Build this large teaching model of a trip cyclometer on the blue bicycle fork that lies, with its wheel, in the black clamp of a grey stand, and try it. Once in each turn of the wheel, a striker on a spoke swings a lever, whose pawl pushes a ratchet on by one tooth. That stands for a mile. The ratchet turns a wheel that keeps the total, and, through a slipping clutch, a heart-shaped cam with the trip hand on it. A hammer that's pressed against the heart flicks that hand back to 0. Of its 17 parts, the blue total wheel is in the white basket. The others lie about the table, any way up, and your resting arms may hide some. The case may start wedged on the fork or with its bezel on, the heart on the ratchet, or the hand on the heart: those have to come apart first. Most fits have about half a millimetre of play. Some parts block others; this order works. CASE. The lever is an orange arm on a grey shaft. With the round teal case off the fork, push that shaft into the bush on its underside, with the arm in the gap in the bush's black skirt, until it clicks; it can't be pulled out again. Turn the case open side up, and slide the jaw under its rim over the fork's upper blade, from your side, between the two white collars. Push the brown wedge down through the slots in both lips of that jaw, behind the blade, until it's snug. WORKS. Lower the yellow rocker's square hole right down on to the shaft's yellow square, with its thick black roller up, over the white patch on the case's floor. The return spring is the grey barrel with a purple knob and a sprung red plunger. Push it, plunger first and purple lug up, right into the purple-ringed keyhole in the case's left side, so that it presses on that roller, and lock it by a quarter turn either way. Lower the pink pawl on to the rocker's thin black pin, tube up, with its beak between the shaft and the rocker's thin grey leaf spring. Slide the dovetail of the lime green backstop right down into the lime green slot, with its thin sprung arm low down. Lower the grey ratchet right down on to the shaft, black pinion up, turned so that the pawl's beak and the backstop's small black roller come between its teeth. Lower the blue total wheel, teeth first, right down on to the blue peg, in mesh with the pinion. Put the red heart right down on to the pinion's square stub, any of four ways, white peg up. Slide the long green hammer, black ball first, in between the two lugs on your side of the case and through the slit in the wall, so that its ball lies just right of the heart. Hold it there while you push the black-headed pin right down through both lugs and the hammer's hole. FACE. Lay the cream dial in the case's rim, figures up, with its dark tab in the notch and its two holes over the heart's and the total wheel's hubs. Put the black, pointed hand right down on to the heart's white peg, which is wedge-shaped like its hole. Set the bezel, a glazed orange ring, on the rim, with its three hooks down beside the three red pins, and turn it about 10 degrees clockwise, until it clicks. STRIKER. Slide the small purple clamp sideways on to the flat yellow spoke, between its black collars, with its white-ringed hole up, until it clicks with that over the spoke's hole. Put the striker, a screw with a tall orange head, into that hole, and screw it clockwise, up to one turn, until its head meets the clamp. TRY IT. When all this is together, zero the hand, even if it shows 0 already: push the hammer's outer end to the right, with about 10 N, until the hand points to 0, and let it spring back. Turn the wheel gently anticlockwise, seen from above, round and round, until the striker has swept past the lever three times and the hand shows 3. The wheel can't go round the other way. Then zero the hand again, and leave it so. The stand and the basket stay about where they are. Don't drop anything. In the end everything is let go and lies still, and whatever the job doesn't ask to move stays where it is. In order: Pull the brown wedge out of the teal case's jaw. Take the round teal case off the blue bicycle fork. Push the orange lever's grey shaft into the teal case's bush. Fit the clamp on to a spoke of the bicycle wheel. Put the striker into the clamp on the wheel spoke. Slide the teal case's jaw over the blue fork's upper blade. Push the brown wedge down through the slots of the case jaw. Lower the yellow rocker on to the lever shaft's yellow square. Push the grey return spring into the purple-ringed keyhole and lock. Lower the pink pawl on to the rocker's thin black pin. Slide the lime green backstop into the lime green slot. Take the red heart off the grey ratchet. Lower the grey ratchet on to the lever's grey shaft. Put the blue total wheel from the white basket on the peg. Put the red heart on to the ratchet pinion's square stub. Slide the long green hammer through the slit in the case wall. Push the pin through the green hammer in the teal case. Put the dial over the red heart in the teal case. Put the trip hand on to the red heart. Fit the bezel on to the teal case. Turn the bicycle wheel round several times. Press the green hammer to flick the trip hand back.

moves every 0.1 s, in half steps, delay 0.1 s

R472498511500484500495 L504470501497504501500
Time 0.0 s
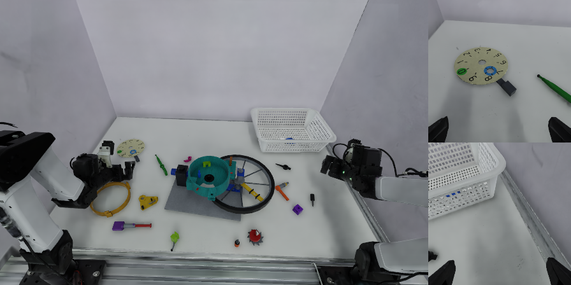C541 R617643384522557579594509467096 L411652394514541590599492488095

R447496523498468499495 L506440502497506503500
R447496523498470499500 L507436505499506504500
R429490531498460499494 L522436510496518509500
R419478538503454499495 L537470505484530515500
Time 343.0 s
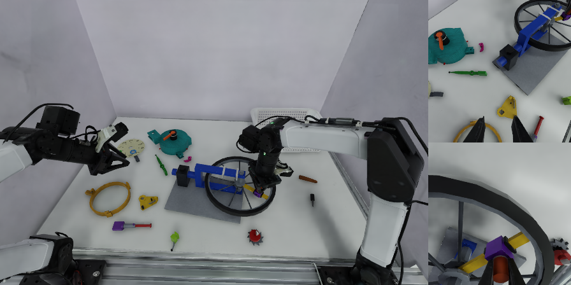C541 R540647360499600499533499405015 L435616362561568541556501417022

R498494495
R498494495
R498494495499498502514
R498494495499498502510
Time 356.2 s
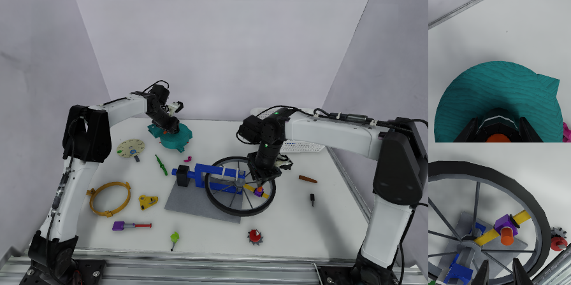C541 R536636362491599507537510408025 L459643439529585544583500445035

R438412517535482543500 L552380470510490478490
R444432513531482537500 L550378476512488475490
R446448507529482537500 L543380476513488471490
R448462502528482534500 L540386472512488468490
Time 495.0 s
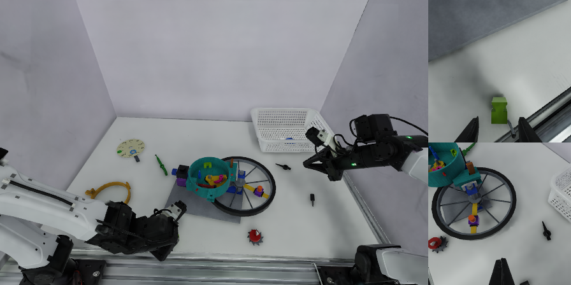C541 R571617359439567542557500582000 L471659323530587540580500440034

L507508505
L507510503
L507510503
L507512503
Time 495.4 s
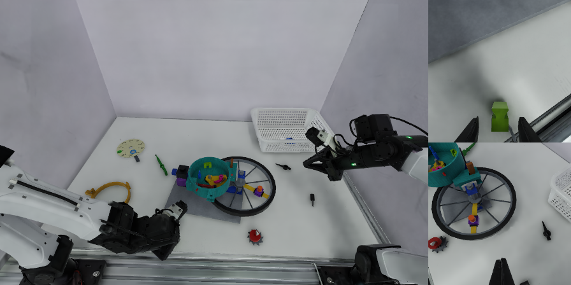C541 R571617359439567542557500582000 L472661324530586540580500440034

L507510503
L506506500
L504504500
L505502498
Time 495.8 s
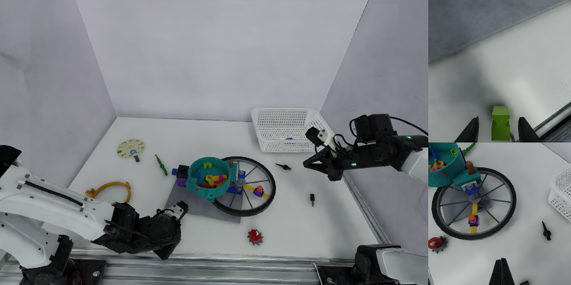C541 R571617359439567542557500582000 L472662325530586540580500440034

L503502497
L503500497
L503500497
hold
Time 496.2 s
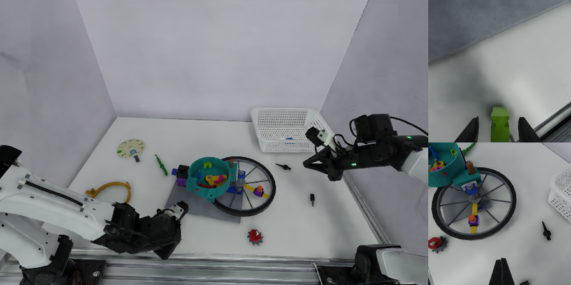C541 R571617359439567542557500582000 L472662325531586540580500440034

L503500497
L503500497
hold
hold
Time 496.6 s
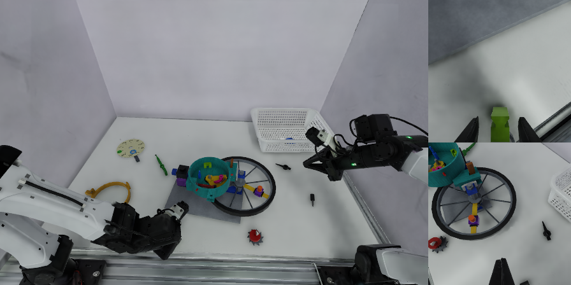C541 R571617359439567542557500582000 L472662325531586540579500439034

hold
L503500499500498500466
L503500499500498500466
L502498501500498500481
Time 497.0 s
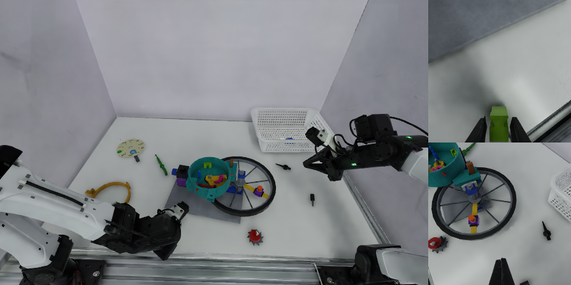C541 R571617359439567542557500582000 L473662325531586540579500439017

L494504498499500504486
L494504498499500504486
L494504498499500504486
L494504498
L494504498
L494504498
L494504498
L494504498
L494504498
L494504498
L494504498
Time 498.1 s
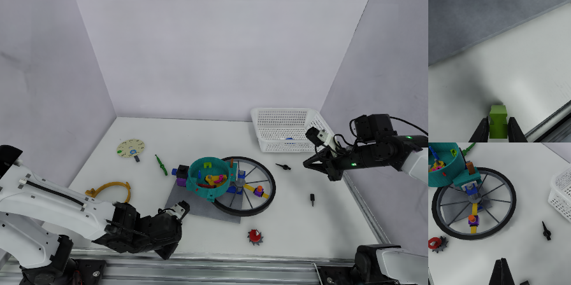C541 R571617359439567542557500582000 L473662325531586540579500439015

L496502499
L496502499
hold
L498464499
L498426499
L506382500
L522344504502498490490
L525330512503496486490
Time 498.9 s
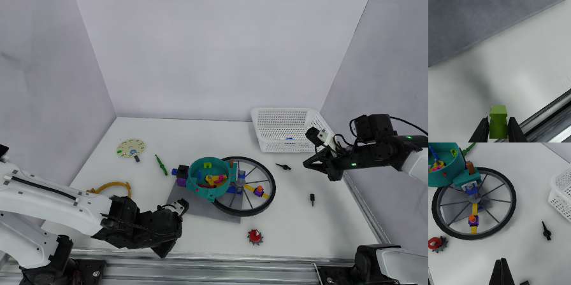C541 R571617359439567542557500582000 L472654324526589538579503438015

L513338516504492491490
L511358534503482497490
L518368554503472499490
L536384575503462497490
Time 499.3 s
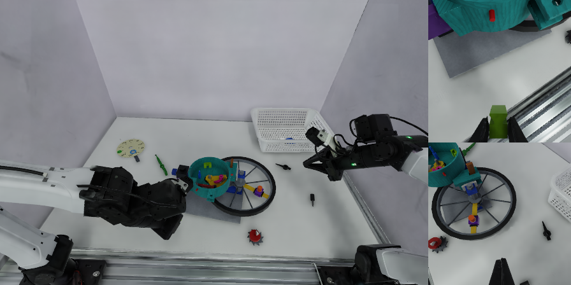C541 R571617359439567542557500582000 L477631326529588539581500441015

L545402585503456499490
L545420583503456499490
L544428581506458496490
L536434574508460495490
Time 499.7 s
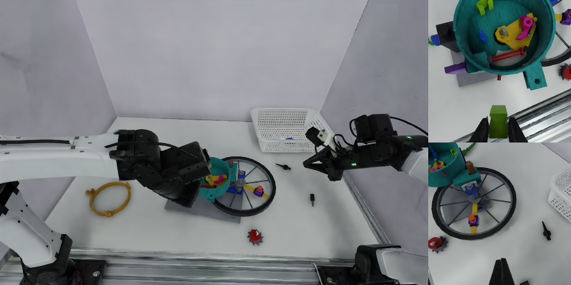C541 R571617359439567542557500582000 L486619337519589540590500457015

L532444578510460495490
L533450587510458495490
L530458590513458494490
L523470596513458494490
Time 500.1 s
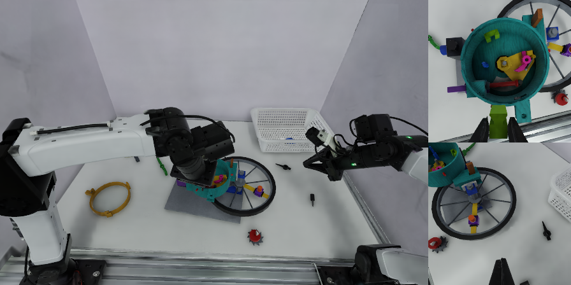C541 R571617359439567542557500582000 L493614347511590542597500474015

L515476597515456495490
L512476594515460495490
L506486598515458495490
L499494594515460495490
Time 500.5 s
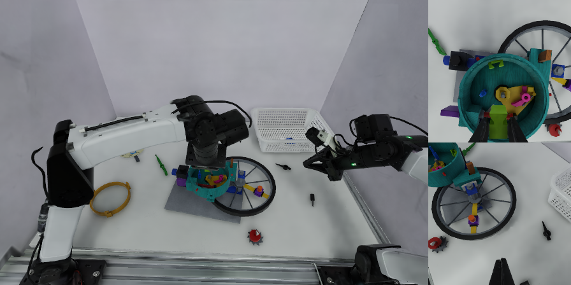C541 R571617359439567542557500582000 L497616361501590544600501495015

L495498586515462495490
L494492568517472496490
L496494545517482496490
L496496528517490496490
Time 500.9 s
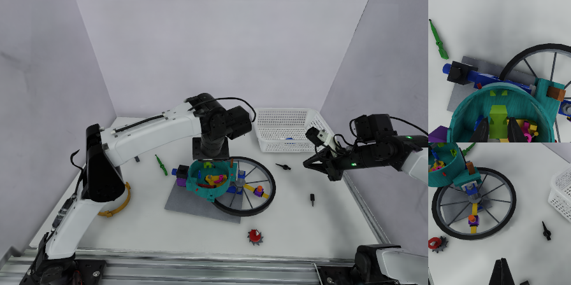C541 R571617359439567542557500582000 L497621370494590543600503509015

L500494522515494493490
L502496522516494491490
L510480525520496486490
L512472526521496484490
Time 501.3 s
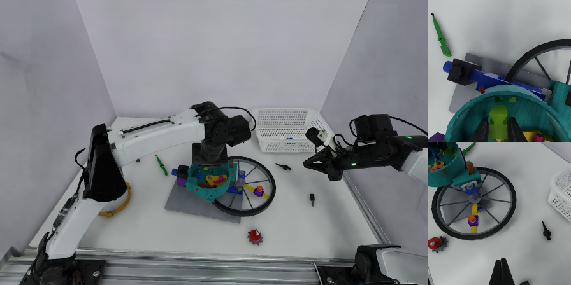C541 R571617359439567542557500582000 L495627369489590541599508510015

L512464526522496482490
L512458526522496481490
L510460525522496482490
L510460525522496482490
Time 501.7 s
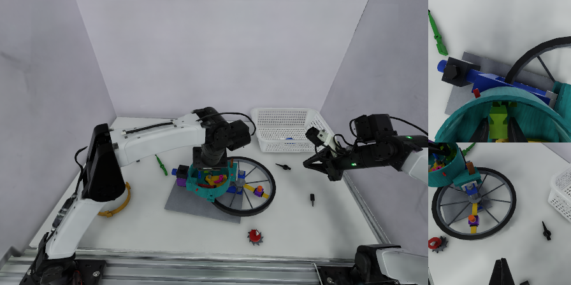C541 R571617359439567542557500582000 L495630369489590541599508511015

L510460525521496484490
L510460523520496486490
L510460523518498486490
L509458522518498486490
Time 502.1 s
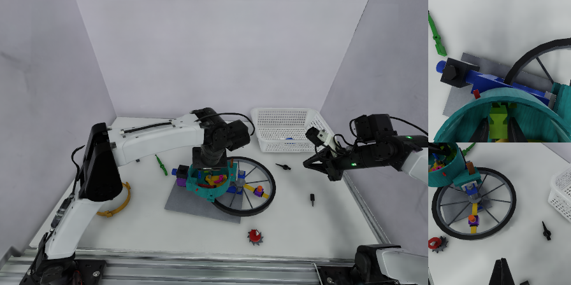C541 R571617359439567542557500582000 L495630370490590542599506511015

L509460522518498487490
L509460521518498487490
L509460521517498489490
L507464520514498490490
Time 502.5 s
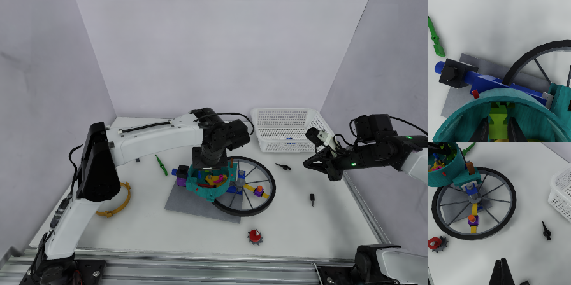C541 R571617359439567542557500582000 L496629370492590544599504511015

L504472518513498494490
L503482516512498496490
L503488516509498499490
hold
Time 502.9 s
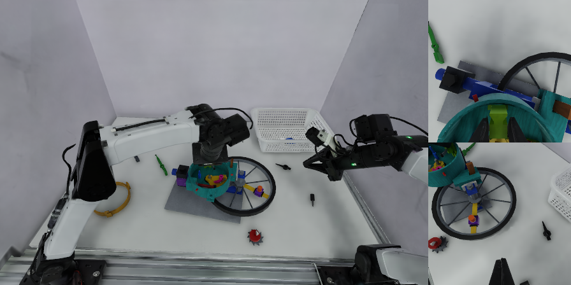C541 R571617359439567542557500582000 L497625372495587550599499512015

L497508497
L497508497
L497508497
L497508497
L497508497
L497508497
L499508497
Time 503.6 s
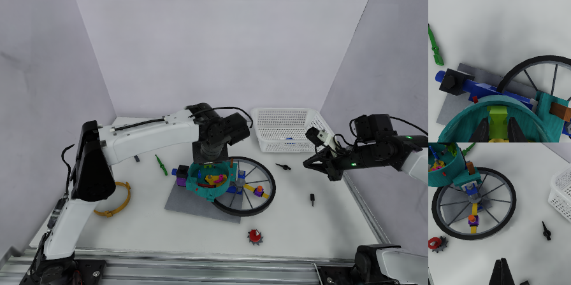C541 R571617359439567542557500582000 L497624373495586551599498512015

L499510497
L499512497
L499514497
L499514497
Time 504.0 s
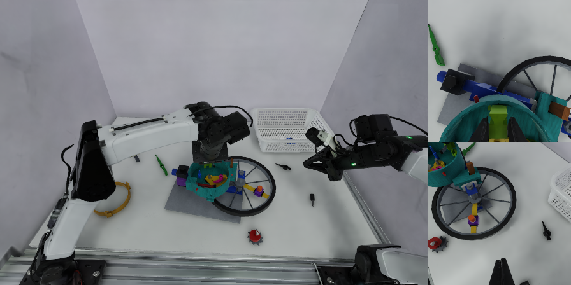C541 R571617359439567542557500582000 L497623373495586551599498512015

L500516494
L500518489494498504490
L502516490495498502490
L502512490495498502490
L502506490
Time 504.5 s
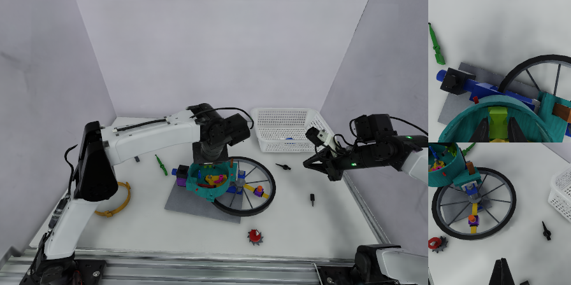C541 R571617359439567542557500582000 L497625373493586550599500513015

L502502490
L502500490
L502500490
L502500490
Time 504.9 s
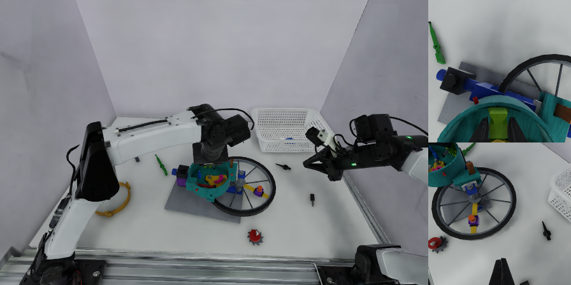C541 R571617359439567542557500582000 L497625373493587549599501513015

L502500490
L504500491
L503500493
L503500493
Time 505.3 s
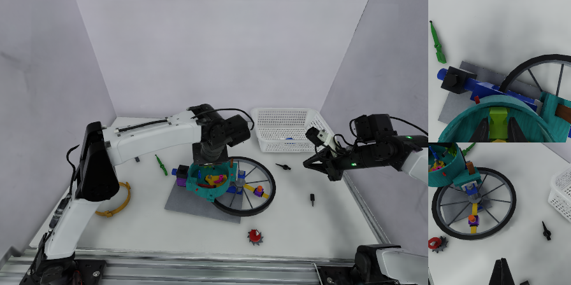C541 R571617359439567542557500582000 L496626372492587549599501514015

L504500495
L504500495
hold
hold
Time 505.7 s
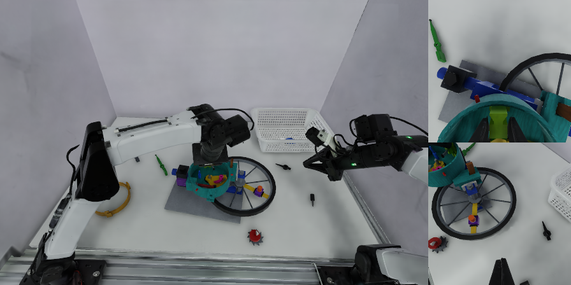C541 R571617359439567542557500582000 L496626372493587548599501514015

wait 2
L500502500
L502502501
L502504501501500498490
L502508501
L502510501
L501516503
L501516503
L499512502
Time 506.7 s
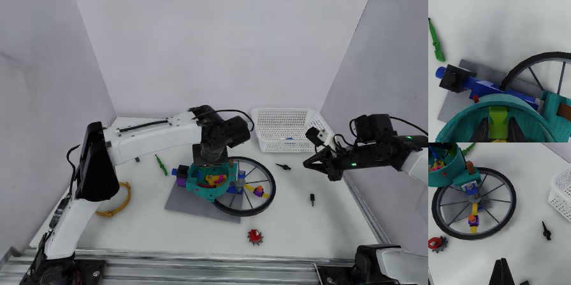C541 R571617359439567542557500582000 L497627372493587548599501514015

L499506502
hold
hold
hold
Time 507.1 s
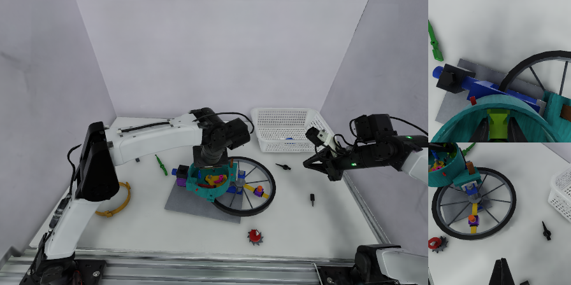C541 R571617359439567542557500582000 L497629372492587548599501514015

hold
L500500500
L500504500
hold
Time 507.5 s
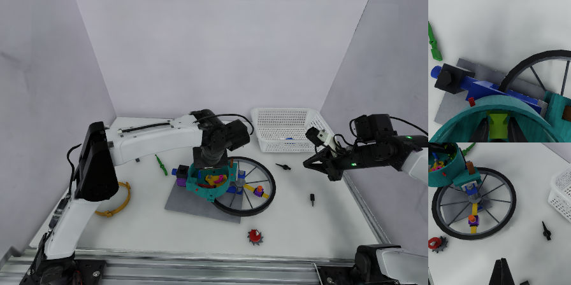C541 R571617359439567542557500582000 L497630372493587548599501514015

L500506500
L500508500
L500508500
L499508502
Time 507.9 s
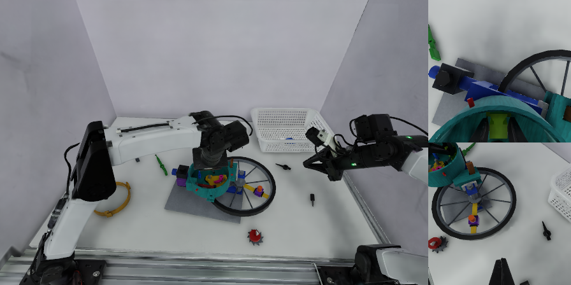C541 R571617359439567542557500582000 L497630372494587549599500514015

L499508502
L500508500
L500508500
L500508500
L500508500
